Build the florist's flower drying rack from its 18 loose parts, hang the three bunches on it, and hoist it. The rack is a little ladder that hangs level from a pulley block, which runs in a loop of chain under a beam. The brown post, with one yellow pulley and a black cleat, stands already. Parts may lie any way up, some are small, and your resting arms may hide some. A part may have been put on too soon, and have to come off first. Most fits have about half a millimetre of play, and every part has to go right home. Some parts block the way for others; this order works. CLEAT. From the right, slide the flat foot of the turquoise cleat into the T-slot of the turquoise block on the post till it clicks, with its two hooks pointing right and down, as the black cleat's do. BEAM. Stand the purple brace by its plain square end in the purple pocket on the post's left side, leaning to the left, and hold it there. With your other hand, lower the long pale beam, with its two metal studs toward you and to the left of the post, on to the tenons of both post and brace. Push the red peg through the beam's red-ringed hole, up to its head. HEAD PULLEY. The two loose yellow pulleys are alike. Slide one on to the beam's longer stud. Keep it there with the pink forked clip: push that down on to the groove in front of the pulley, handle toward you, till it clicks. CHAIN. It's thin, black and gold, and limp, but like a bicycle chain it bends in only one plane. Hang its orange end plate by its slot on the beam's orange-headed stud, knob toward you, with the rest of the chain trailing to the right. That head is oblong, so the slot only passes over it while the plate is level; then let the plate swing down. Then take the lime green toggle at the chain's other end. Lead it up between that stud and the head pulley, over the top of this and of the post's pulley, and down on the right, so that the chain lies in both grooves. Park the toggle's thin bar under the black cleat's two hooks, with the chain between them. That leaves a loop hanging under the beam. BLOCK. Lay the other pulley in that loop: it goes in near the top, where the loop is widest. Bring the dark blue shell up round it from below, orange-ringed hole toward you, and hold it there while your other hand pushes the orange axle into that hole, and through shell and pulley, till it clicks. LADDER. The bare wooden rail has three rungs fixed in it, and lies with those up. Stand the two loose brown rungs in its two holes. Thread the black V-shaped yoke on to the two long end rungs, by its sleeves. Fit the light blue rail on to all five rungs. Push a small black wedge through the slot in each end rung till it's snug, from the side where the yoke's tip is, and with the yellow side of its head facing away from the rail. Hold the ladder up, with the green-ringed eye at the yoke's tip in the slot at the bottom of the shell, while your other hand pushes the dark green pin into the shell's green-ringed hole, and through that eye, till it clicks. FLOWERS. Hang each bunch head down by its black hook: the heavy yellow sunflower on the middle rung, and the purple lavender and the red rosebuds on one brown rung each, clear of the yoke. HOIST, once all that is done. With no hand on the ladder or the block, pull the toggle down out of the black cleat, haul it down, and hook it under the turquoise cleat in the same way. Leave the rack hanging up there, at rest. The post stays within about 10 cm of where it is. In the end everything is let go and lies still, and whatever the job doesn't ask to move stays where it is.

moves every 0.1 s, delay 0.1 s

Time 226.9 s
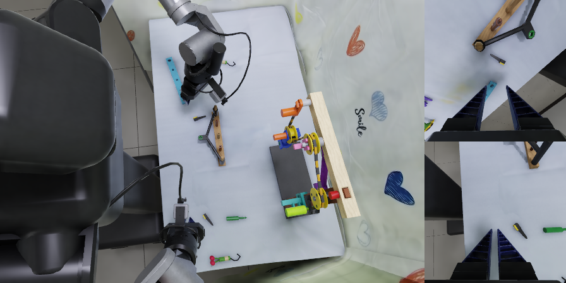C576 R481734245498587549600500502013e436653169 L482726350487598484437479426048e452623397

L469509543500528487507
L469510544503527486505
L475508529503519492500
L484505516503510496500
L494502508501506497500
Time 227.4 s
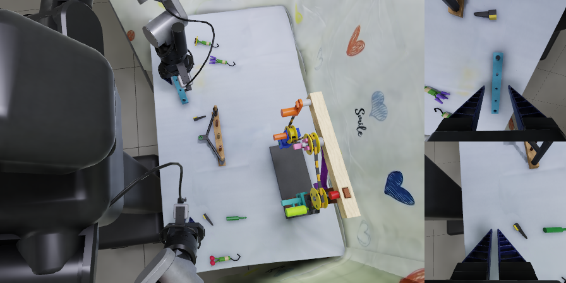C576 R481734245498587549600500502013e436653169 L470730370502599489408498461056e436610402

L494501505501503499500
L498500504
L498500501
hold
hold
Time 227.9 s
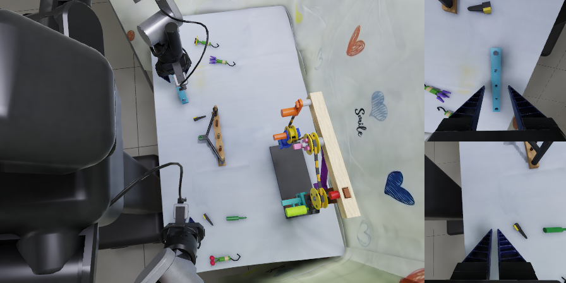C576 R481734245498587549600500502013e436653169 L468731371504599490406500465056e434609402

L501508500500500500495
L501514500500500500495
L500514500
L500512501
L500510500
L500508500
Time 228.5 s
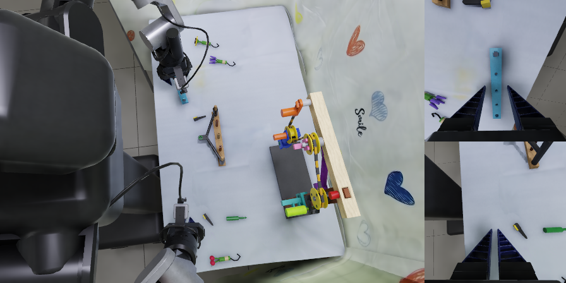C576 R481734245498587549600500502013e436653169 L468736371504599490406500465052e435614402

L500506501
L500506501
L500507500
L500507500
L500505501
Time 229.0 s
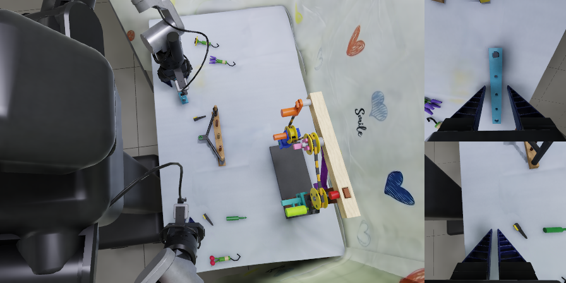C576 R481734245498587549600500502013e436653169 L468740371504599490406500465052e436616402

L501502501
hold
L501501500500500500461
L501501500500500500461
L500500500500500500475
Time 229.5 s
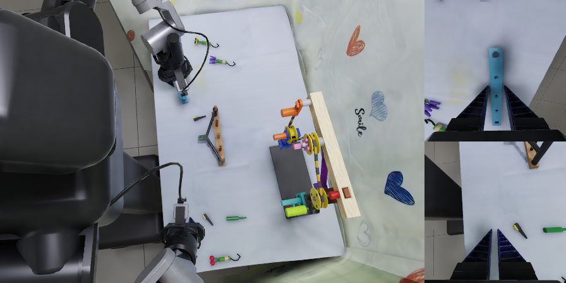C576 R481734245498587549600500502013e436653169 L468740371504599490406500465031e436617402

L500500500500500500487
L500500500500500500487
L500500500500500500487
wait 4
L500491500
L500482500
L508478490501502499490
L516478478501504499490
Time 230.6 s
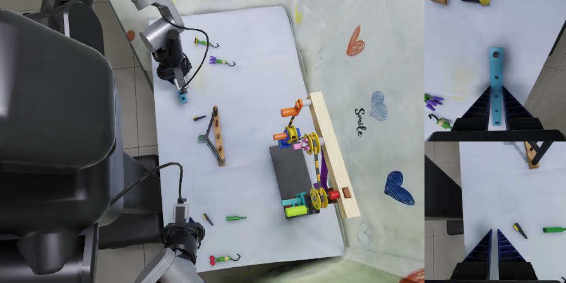C576 R481734245498587549600500502013e436653169 L468737371503599490406500465026e435614402

L521482471500504499490
L521486470501503499490
L521487470501503499490
L514491481
L513490482
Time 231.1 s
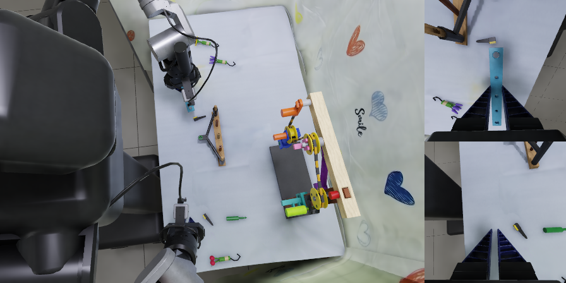C576 R481734245498587549600500502013e436653169 L477728358503600492405501470026e443618401

L516487477501501500490
L522484471
L514490482
L514490483501501499490
L516486478
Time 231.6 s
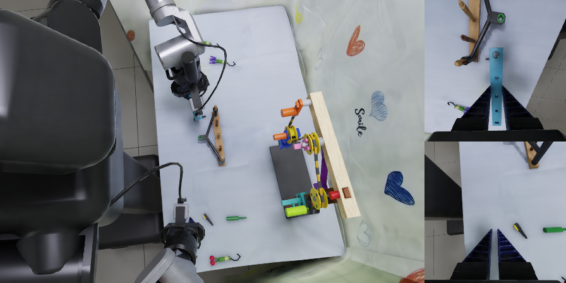C576 R481734245498587549600500502013e436653169 L484723348503600494404501471026e451622398

L522483472
L514490484
L515491484501501499490
L518489478501501500490
L523486472500502500490
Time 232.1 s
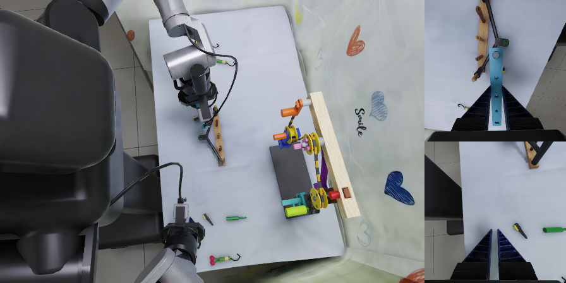C576 R481734245498587549600500502013e436653169 L491717338503600495404502472026e460626393

L515492485
L517494484499501499490
L520495478499502500490
L525493472499503500490
L516495484
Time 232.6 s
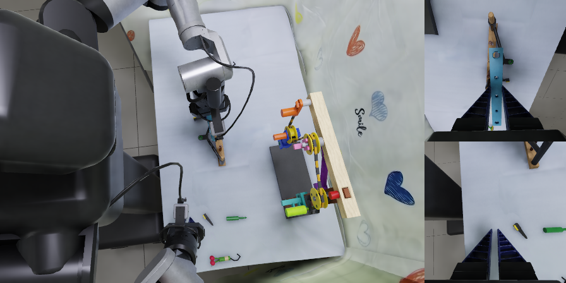C576 R481734245498587549600500502013e436653169 L501713325502600494403501477026e472630384

L515500486499502499490
L516504484499504500490
L517504483499503500490
L514504487499502500490
L510503489
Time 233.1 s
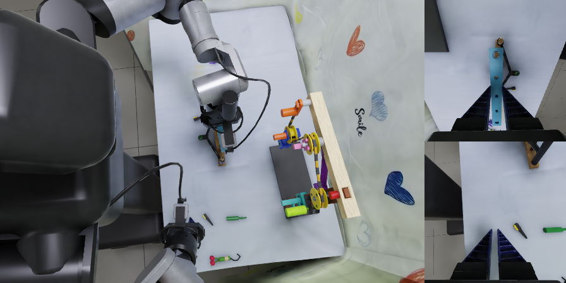C576 R481734245498587549600500502013e436653169 L509713317502600493402501482026e479632376

L507502493499501500490
L506502495499502500490
L505503495
L505503495499501500490
L505503496
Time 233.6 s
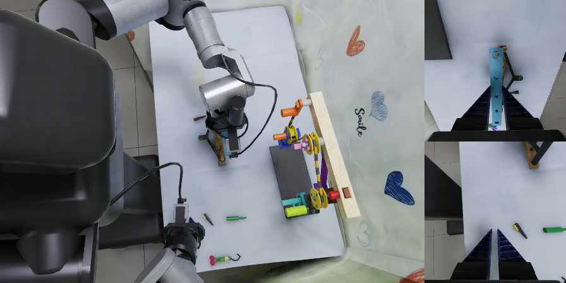C576 R481734245498587549600500502013e436653169 L513715313502600491401501485026e481633373

L504503496500501500490
L503503496
L504503497499501500490
L503501498
hold
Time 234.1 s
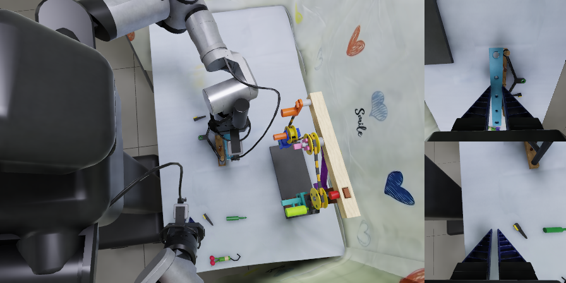C576 R481734245498587549600500502013e436653169 L515716311502600490401500487026e482634371

hold
hold
L495500498
L491501498
L491501500
L495501502
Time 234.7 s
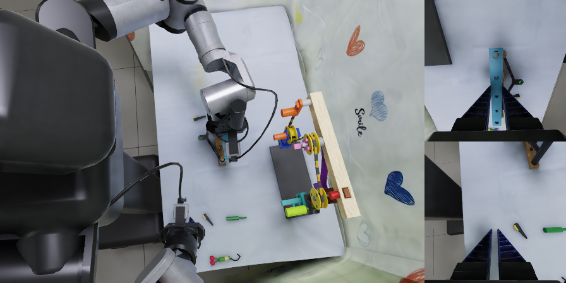C576 R481734245498587549600500502013e436653169 L512716310501599489401500487026e481634371

L495501501
L494501501
L493501501
L493501501
L494502501
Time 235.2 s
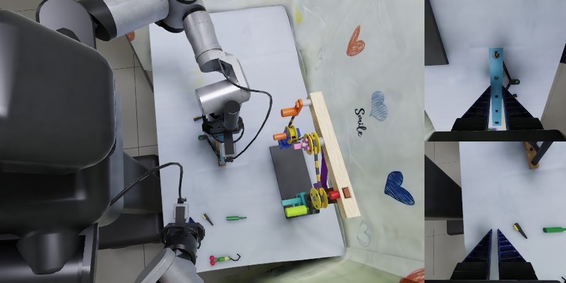C576 R481734245498587549600500502013e436653169 L510716310502599489401500487026e481635372

L497501502
L500501502
L500500502
hold
hold
hold
L500501501
L501501501
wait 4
L500504500
L500507500
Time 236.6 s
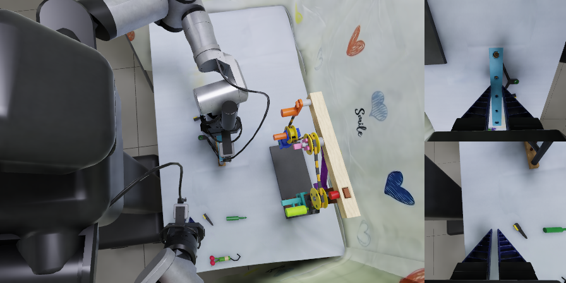C576 R481734245498587549600500502013e436653169 L509717310502599490401500487026e480635372

L499508500
L499508499
L499509499
L499509499
L500508499
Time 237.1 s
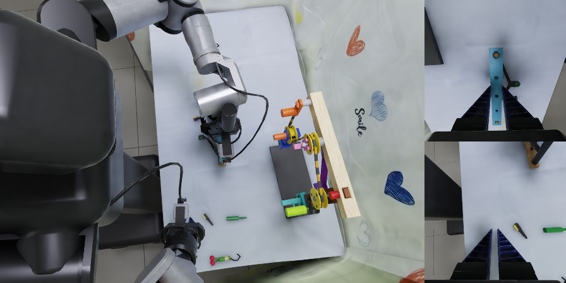C576 R481734245498587549600500502013e436653169 L509721311502599490401500487026e480637372

L500507499
L499505499
L499506499
L500507498
L499505499
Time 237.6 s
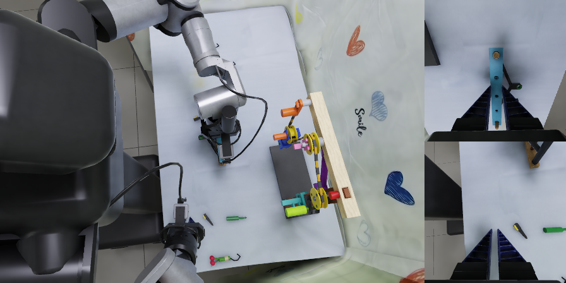C576 R481734245498587549600500502013e436653169 L509724311502599490401500487026e479638371

L499502499
hold
hold
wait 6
R499497498503505495505 L500500500500500500516
R497494496505510490505 L500500500500500500516
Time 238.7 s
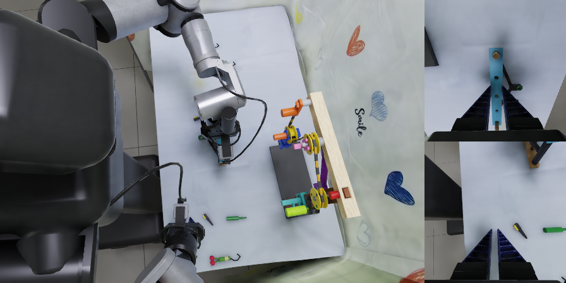C576 R481733245501587550600499501014e433652170 L508725310502599490401500487028e479639371

R495492492508515487512 L500500500500500500511
R499490490511519485510
R501490482510523486514 L500492501
R503489476510524488509 L500484502
R501493478507517493507 L501476498499499498500
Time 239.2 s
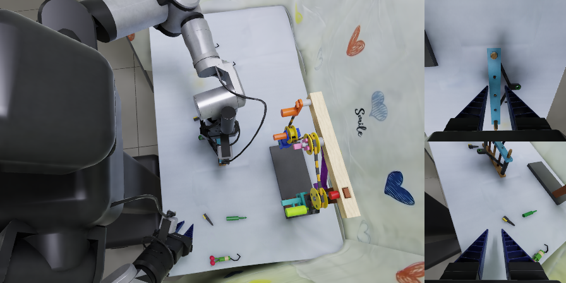C576 R483728240540572557591476466033e408640171 L508723310501599490401500487040e479638372

R499498483503510496500 L499473493497498497500
R501498490501505497500 L493478480492496494500
R499499494501503499500 L489485469488494491500
R500499497 L484492461487494492500
R498501499 L485495459486493493500
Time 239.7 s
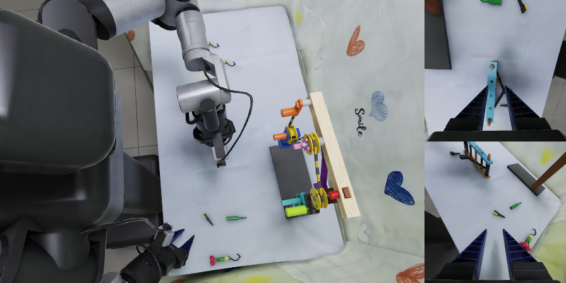C576 R483725234553565554583472452038e402634172 L505713300513597477403508478040e477638374

L485503454485492495500
L484510453486492498500
L485516453488493500500
L488520454489492501500
L491524456490491501500
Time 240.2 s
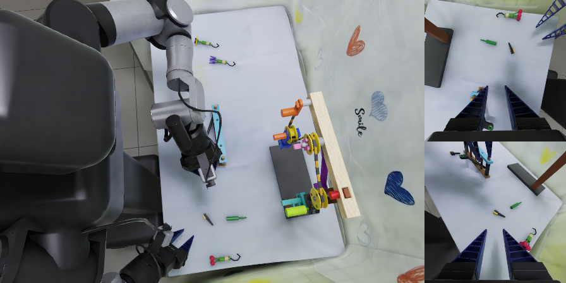C576 R483726233553565554583472452038e402633172 L498717275524587457408507461040e472652368

L492525457491492501500
L492525457492492500505
L493525457493491499505
L493518471495493499500
L496511485497496500500
